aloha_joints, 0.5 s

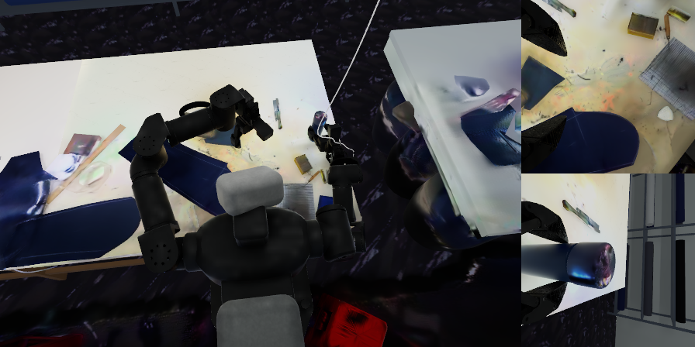R joints -6 -18 -11 -109 -16 40 13, 612 -348 98, 94 10 -32, 10 -99 0, 60. L joints -107 17 -99 -86 12 12 -86, 479 -16 213, 0 0 -100, -55 84 0, 92. Camera -186 -15 1210, 46 -3 -89, -10 -99 -2
[-1.869, 0.303, -1.729, -1.496, 0.205, 0.204, -1.506, 1.00, -0.101, -0.320, -0.196, -1.909, -0.274, 0.705, 0.230, 0.65]

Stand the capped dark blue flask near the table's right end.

[-1.869, 0.303, -1.729, -1.496, 0.205, 0.204, -1.506, 1.00, -0.094, -0.316, -0.201, -1.900, -0.275, 0.695, 0.224, 0.43]
